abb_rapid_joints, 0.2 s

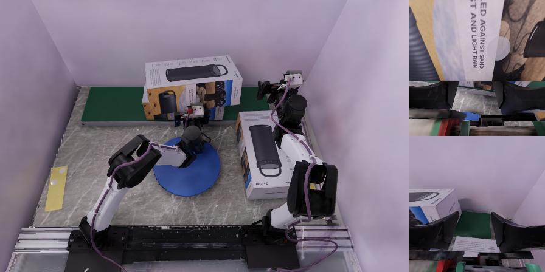R joints -7 86 53 41 -12 1, 481 -324 310, 98 10 16, 10 -99 1, 85. L joints -49 132 78 68 -57 12, 471 -14 161, 98 16 13, 16 -99 -1, 85. Camera -184 -18 956, 55 -6 -83, -4 -100 5
T_ROB_R: MoveAbsJ [-6.6,85.8,53.4,41.2,-12.4,1.3], vmax, fine, tool0;
T_ROB_R: g_MoveTo 85.4;
T_ROB_L: MoveAbsJ [-49.1,132.1,77.7,67.9,-57.5,12.5], vmax, fine, tool0;
T_ROB_L: g_MoveTo 85.0;

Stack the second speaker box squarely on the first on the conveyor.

T_ROB_R: MoveAbsJ [-6.3,86.2,53.2,40.5,-11.9,1.4], vmax, fine, tool0;
T_ROB_R: g_MoveTo 84.9;
T_ROB_L: MoveAbsJ [-48.8,132.7,76.9,73.2,-57.5,12.7], vmax, fine, tool0;
T_ROB_L: g_MoveTo 85.2;
